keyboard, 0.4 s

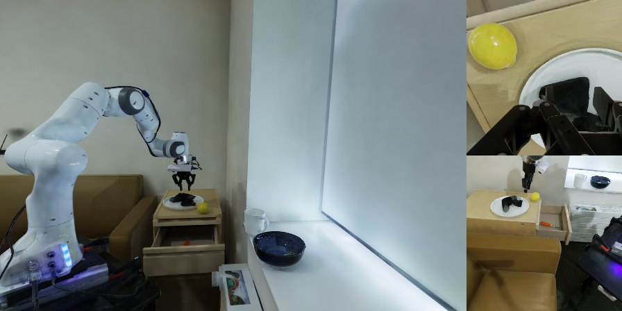R -286 378 1349, 4 99 15, -99 2 11, 46. Camera 709, 0 13 99, 100 -1 0

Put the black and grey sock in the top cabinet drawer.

> a4 r4 w27 i1 q2
